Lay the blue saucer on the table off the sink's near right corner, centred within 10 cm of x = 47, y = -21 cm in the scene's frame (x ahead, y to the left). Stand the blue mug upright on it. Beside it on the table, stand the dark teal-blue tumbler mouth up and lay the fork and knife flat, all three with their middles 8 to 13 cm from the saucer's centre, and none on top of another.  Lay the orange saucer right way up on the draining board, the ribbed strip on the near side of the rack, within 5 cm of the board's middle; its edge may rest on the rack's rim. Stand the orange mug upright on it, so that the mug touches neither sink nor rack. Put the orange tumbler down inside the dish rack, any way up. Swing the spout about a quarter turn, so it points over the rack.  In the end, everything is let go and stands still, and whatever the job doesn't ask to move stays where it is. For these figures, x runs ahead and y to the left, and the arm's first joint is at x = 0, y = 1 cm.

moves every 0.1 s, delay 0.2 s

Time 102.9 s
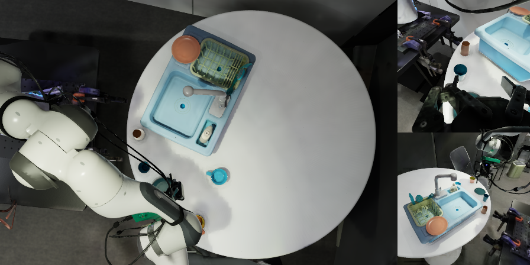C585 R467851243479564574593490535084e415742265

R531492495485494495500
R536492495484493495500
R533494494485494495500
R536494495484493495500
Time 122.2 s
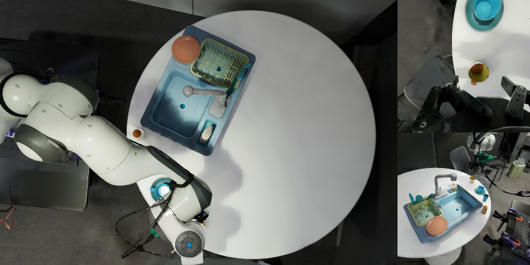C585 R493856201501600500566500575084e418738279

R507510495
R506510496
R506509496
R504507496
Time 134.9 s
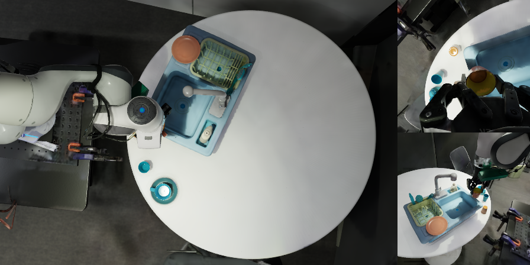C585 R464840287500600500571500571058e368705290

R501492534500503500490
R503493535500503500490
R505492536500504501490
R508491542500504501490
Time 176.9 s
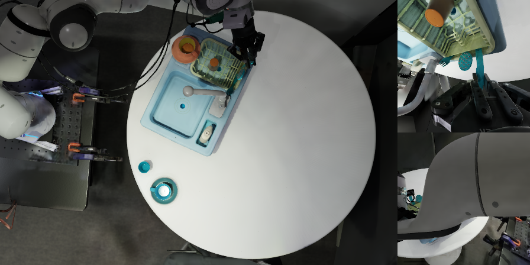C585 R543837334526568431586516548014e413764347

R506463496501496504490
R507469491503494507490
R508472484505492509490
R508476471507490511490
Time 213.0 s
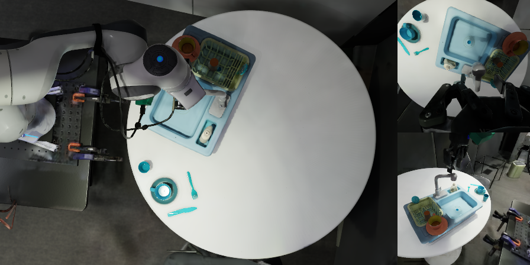C585 R491804307515599500509499600060e368705293

R503528504501495498500
R504520506502499498500
R505514508503501498500
R506509511504505498500
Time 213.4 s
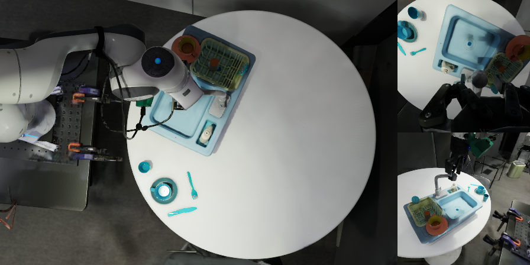C585 R491811307515599499507500600060e369705294

R506506514504508498500
R506504517504511498500
R507503521505513498500
R509503524505516498500
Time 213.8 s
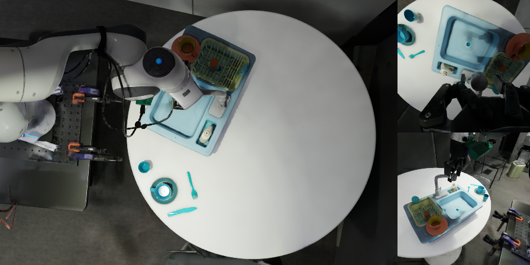C585 R491813309515599499514499599060e370706295

R511504527505519498500
R515504529506523498500
R517504531506525498500
R520504532506526499500
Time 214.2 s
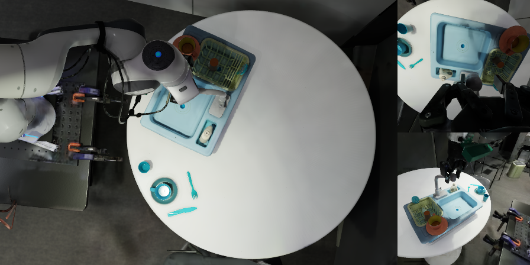C585 R491812314516599500533495594060e371706296

R522504532506526499500
R524504531506526499500
R525504529506526499500
R527504527506527499500
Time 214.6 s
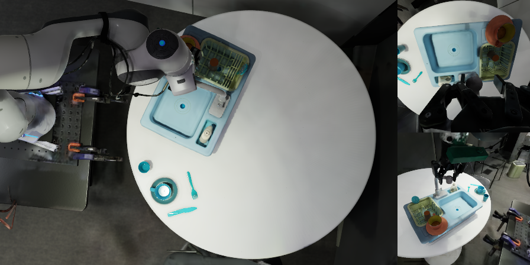C585 R495812321516599500557490582060e374707299

R528503526506527500500
R529503525506527500500
R529504524506526500500
R530504523506526501500
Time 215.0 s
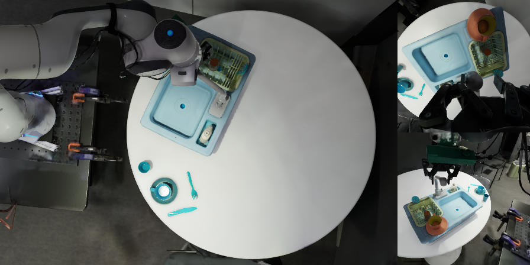C585 R500812326517598500577486562060e378708304

R530504521506526501500
R532504519506527501500
R533504517506527500500
R534504515505527500500
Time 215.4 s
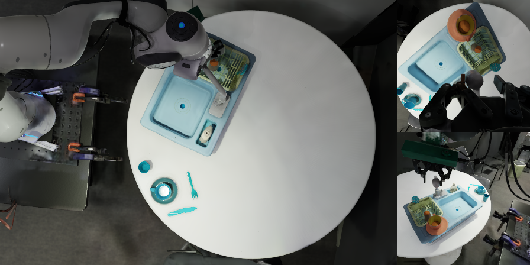C585 R507812330517599501591484538060e384711309

R534504512505527501500
R533505509506526501500
R534505507506525501500
R531504505505522500500
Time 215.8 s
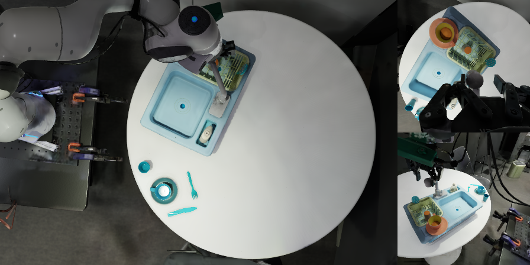C585 R514812333517599500598483510060e389714314

R528504504504519500500
R523501503503514500500
R519497503503511500500
R512486503503505500500
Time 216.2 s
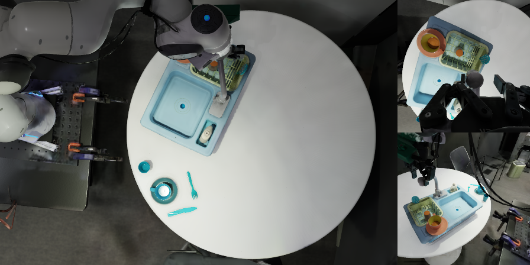C585 R520812333517599500598483489060e393717317

R506476503502500500500
R498466503
R490459502502498500500
R486462501
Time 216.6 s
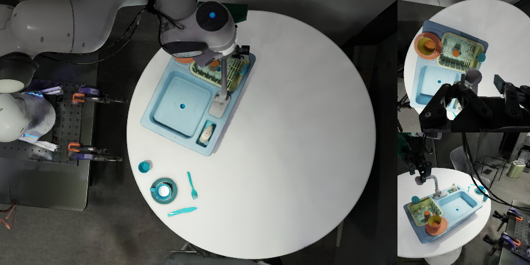C585 R522807333517598499597483485060e394717317

R484467501
R488480502
R491492503
R494500504
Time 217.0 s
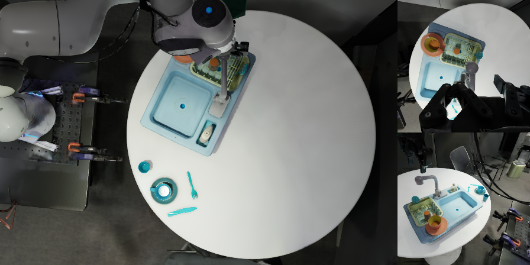C585 R519796332518598500597483486060e390715314

R496504504
R496505504
R496505504
R497504503
R498502502
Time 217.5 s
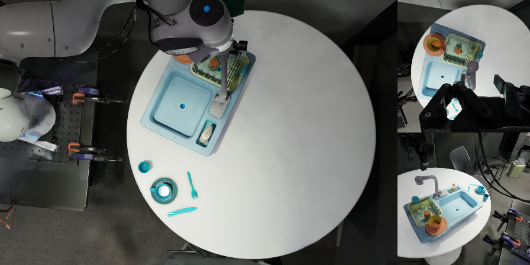C585 R519795332517599501598483486060e389714314

hold
hold
hold
hold
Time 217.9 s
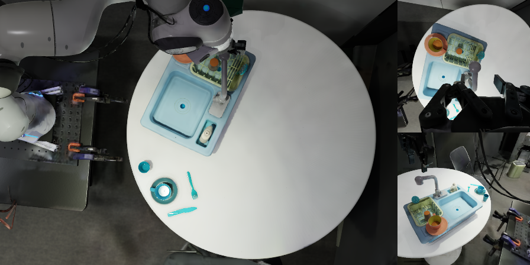C585 R518796333517599500598483486060e389714314

hold
hold
hold
hold
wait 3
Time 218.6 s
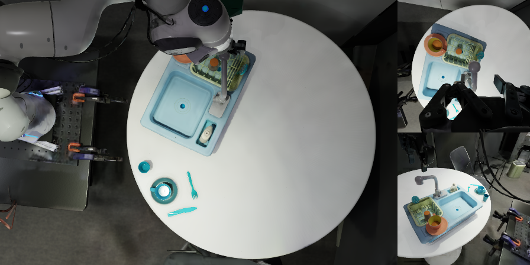C585 R518796333517598501598483486060e389714314

hold
hold
hold
hold
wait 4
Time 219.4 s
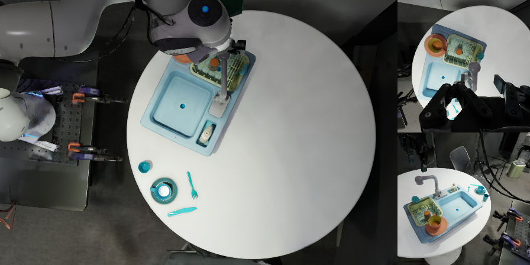C585 R518796333517598501598483487060e389714314

hold
hold
hold
hold
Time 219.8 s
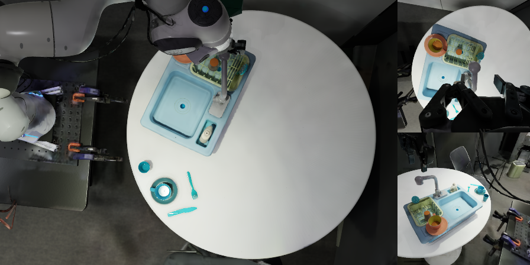C585 R518796333517598501598483487060e389714314

done
